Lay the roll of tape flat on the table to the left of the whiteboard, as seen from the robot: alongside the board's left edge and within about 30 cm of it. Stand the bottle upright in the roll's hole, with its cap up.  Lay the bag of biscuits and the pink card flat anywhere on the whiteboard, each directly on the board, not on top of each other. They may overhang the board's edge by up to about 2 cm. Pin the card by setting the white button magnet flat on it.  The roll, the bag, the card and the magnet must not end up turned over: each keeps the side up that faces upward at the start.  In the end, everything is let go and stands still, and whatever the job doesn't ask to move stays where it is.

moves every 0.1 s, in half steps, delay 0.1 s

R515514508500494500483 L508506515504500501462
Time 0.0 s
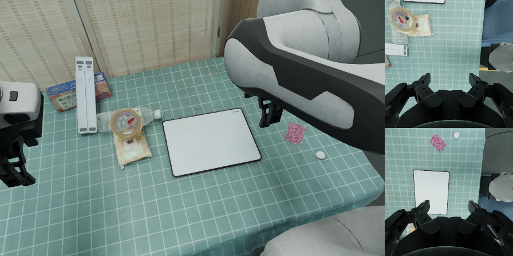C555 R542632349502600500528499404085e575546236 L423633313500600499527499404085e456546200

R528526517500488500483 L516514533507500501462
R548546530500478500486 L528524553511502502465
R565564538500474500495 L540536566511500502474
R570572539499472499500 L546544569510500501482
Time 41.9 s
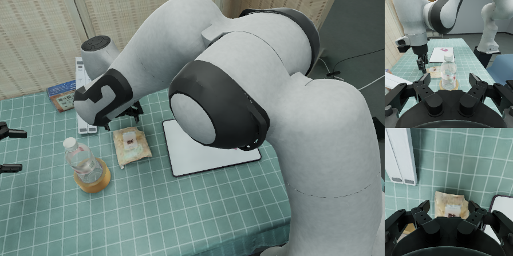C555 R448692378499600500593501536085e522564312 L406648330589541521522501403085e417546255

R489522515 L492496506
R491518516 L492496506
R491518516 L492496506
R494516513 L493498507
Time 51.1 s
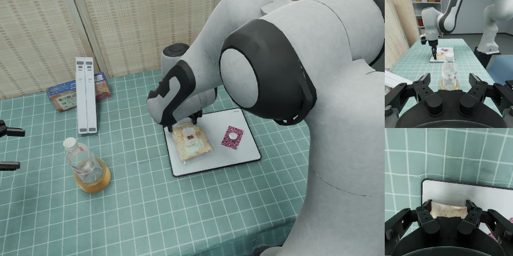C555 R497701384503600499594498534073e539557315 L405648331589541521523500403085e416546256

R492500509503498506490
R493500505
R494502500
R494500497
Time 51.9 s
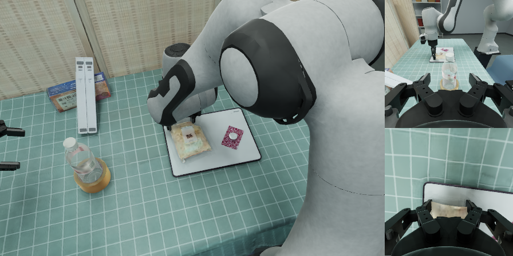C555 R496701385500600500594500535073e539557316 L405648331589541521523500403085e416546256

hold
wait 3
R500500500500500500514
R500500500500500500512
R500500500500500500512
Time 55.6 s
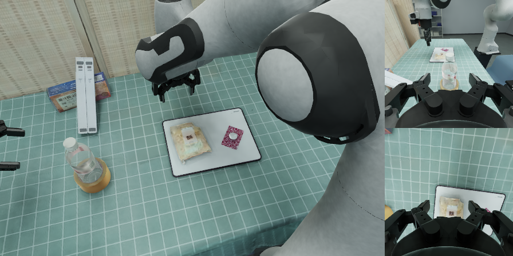C555 R493670391500600500594500535084e546548304 L405648331589541521523500403085e416546256

hold
hold
hold
hold
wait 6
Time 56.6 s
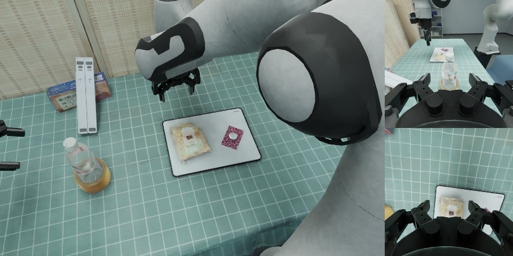C555 R493669391500600500594500535084e546547304 L405648331589541521523500403085e416546256

hold
hold
hold
hold
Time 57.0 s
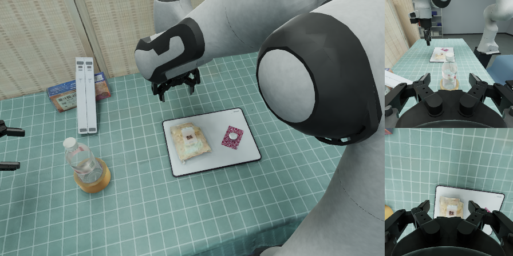C555 R493669391500600500594499535084e546547304 L405648331589541521523500403085e416546256

done
